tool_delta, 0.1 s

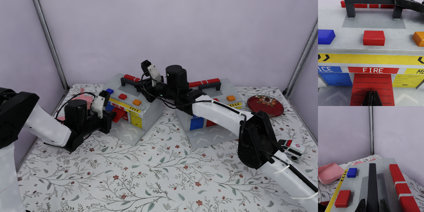R -86 483 712, -84 13 53, 53 0 85, 14. L -187 567 630, 49 33 81, 86 -1 -51, 0. Camera 657, -1 64 77, 100 1 0

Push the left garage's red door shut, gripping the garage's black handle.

R471492500501496501486 L479499522501509501500
